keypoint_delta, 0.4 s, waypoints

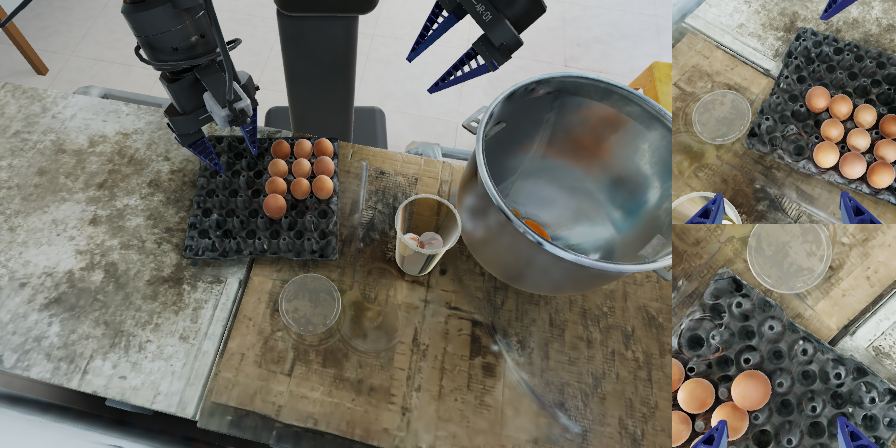R -141 529 376, 28 90 -33, -81 3 -59, 53. L 113 412 430, -71 65 -29, -38 0 93, 57. Camera 783, 0 89 46, 100 0 0

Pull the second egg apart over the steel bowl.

R532650521488512531494507510 L500500500498500504501500496
